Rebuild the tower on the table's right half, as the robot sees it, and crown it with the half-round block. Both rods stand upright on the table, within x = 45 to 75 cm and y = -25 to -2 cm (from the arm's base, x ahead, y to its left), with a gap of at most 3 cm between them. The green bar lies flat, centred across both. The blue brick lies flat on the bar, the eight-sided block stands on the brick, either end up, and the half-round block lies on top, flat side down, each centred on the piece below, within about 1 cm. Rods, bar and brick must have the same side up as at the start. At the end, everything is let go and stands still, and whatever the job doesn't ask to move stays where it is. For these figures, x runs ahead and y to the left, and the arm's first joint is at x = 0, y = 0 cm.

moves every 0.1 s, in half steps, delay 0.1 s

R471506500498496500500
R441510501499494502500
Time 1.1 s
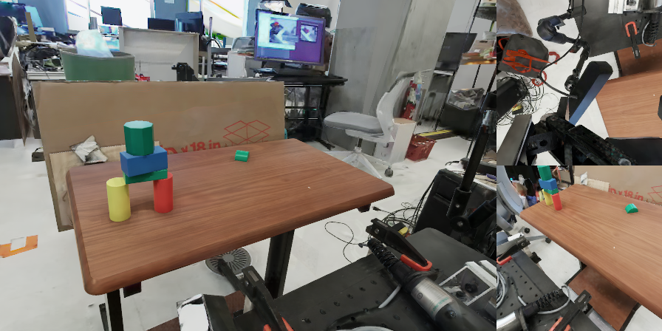C523 R582481352516597516405520475084e597418223

R412516502497490503500
R425514503497494503500
R423518506497494505500
R420520508497494505500
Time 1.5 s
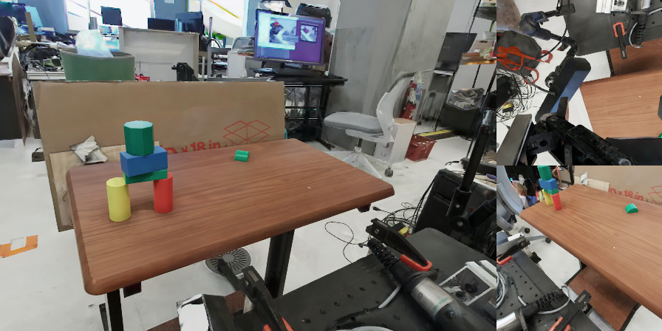C523 R572483351515598515407519470084e598416225

R408522509497492507500
R426516509499494504500
R424518509499494504500
R420520508497494505500
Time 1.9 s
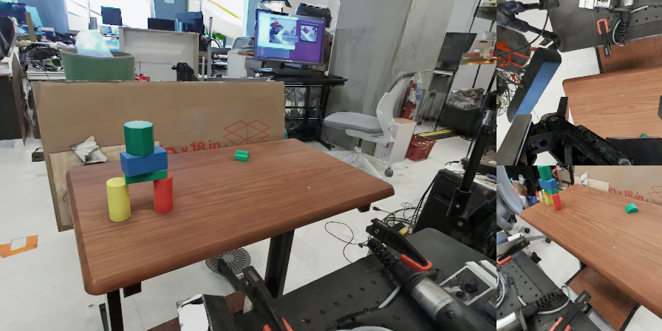C523 R561487351513598514408517465084e598414230

R408524509497494505500
R424518509497496505500
R420520510497496505500
R416520511497494505500
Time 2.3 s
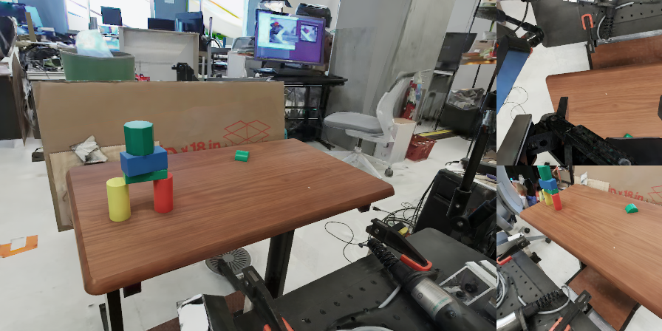C523 R551491351511598513409516461084e597411235

R406524512497492505500
R424518509497494505500
R420522510497496505500
R416524511495494505500
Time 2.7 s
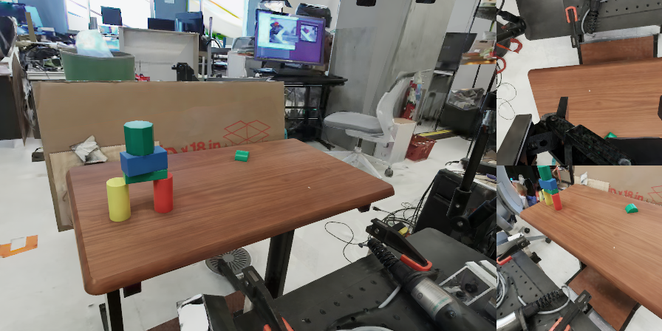C523 R540495351510599513411514457084e595408241

R404528512495494505500
R422520510495496503500
R418524511495496503500
R414526512495494505500
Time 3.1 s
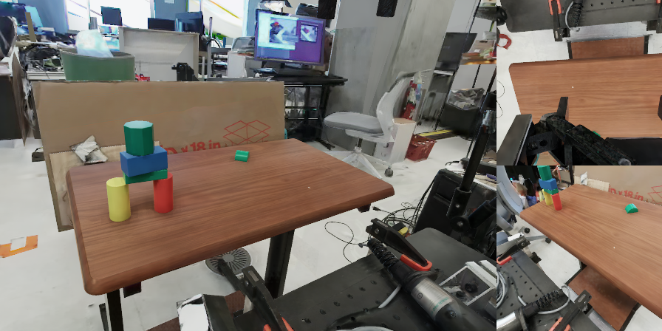C523 R530499351508599511413512453084e592405248

R404530510495492505500
R422522508497496505500
R418526509495496505500
R414528510495494505500
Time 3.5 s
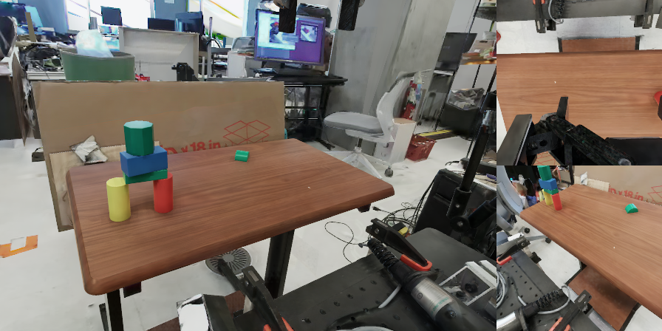C523 R519504351507599509415511449084e587403255

R404532510495492505500
R422524508495496503500
R418528509495496503500
R412530510495494505500
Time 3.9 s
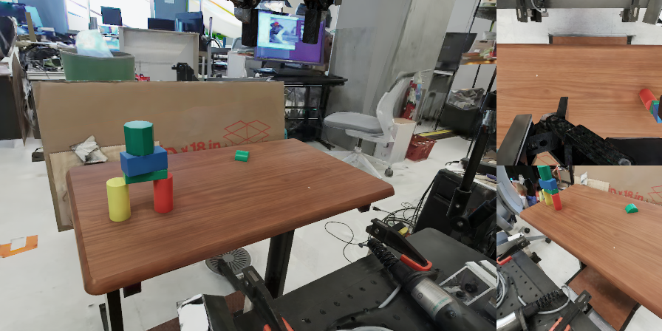C523 R509508352505600508417509445084e582401263

R402534510495494505500
R420528508495496505500
R417530507495496503500
R414532510495494503500
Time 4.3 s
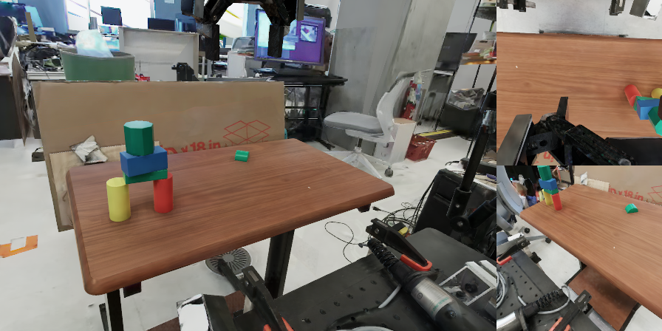C523 R499513352504600506420507441084e576401271

R404536510495494505500
R420528510497496503500
R420534510497494503500
R417536513497494503500
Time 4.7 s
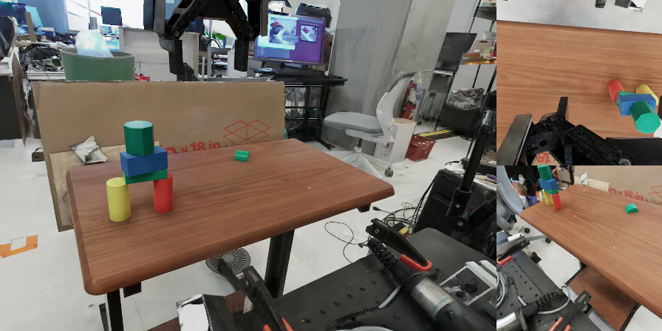C523 R488518351502600503422504438084e570402279

R413538514497492503500
R425532513499494502500
R431532514498494500500
R442528516
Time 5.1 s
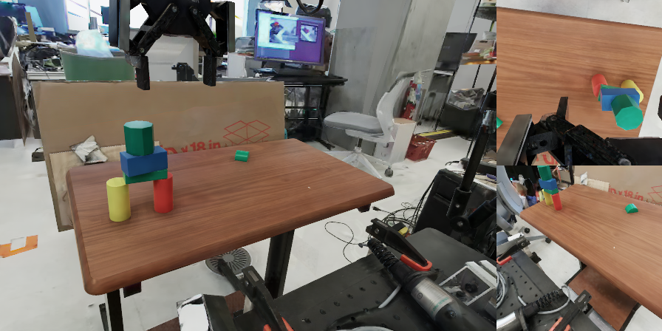C523 R478524351501600501425501434084e564405286

R446524515500496500500
R452520513
R458518512
R464514512502498501500
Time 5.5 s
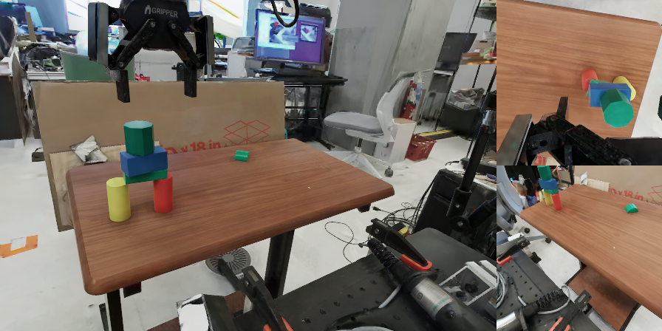C523 R472528352501600499426500432084e560407292

R468510512
R470508511
R472508511502498501500
R472508511
